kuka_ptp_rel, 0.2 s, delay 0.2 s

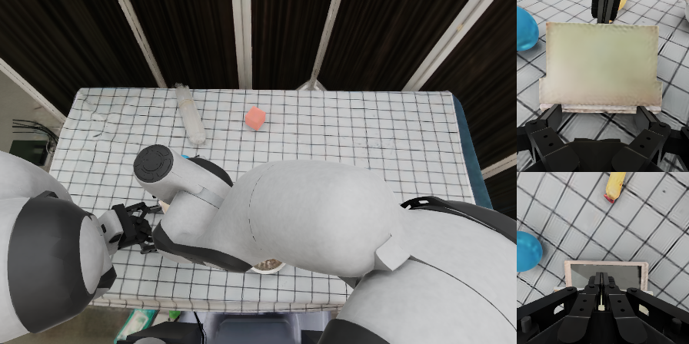R joints 17 29 29 -119 -30 148 79, 420 190 84, 11 5 -99, -83 -55 -12, 1. L joints -22 25 43 -156 -101 117 123, 368 271 13, 43 -61 -66, -82 -58 0, 85. Camera 204 -8 830, 38 2 -92, 6 -100 1

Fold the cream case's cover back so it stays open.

R: PTP_REL {A1 -6.44, A2 3.84, A3 6.37, A4 -0.48, A5 5.30, A6 1.86, A7 -5.98}
R: GRIP(0.0)
